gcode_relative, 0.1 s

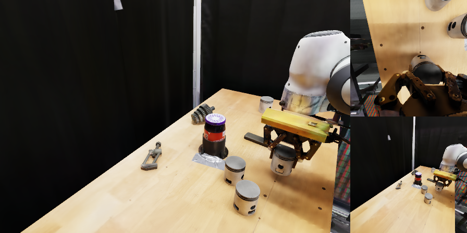R 451 54 65, 1 1 -100, 100 -7 1, 58. Camera 412 612 475, 53 -69 -48, -80 -60 -3

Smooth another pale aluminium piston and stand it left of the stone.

G91 G1 X-0.4 Y10.5 Z0.0 A0.0 B0.0 C0.0 S17.1
